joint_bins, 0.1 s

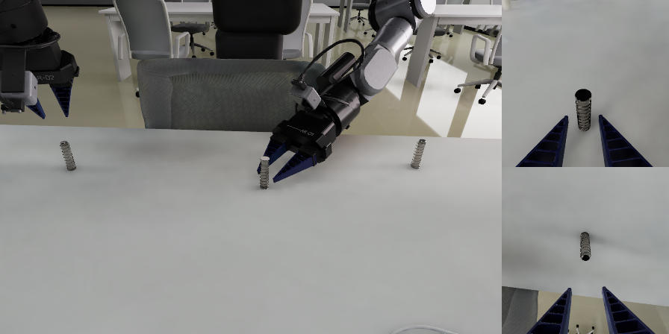R joints -71 -57 71 -62 -90 93 -84, 355 -355 118, -30 -8 -95, 26 -97 0, 36. L joints -12 30 -42 -83 -17 -7 50, 399 26 27, 67 -67 -31, -70 -71 1, 37. Camera 901 3 332, -86 -2 -51, -2 100 0

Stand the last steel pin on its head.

128 128 128 128 128 128 128 88 128 128 128 128 128 128 128 81
